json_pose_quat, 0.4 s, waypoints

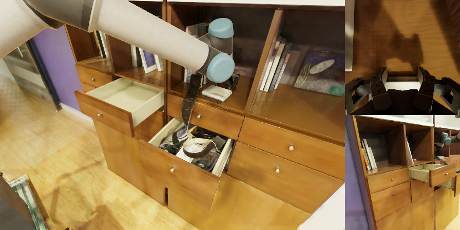R 892 -288 377, 47 4 -88, 8 -100 0, 54. Camera 205 -594 708, 61 55 -57, 68 -73 1
{"arm": {"position": [0.892, -0.288, 0.377], "rotation": [0.009, -0.970, -0.037, -0.242], "gripper": 0.054}}

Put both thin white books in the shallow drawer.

{"arm": {"position": [0.869, -0.295, 0.375], "rotation": [0.014, -0.971, -0.054, -0.234]}}
